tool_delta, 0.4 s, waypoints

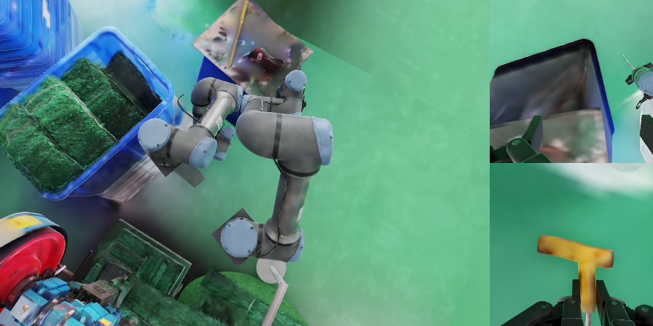R -183 1941 556, -30 95 7, 23 0 97, 17. L 155 1328 573, -10 98 14, -81 0 -58, 88. Camera 1959, 0 98 21, 100 0 0

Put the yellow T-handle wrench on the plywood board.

R539511364508503496483 L500500500500500500500
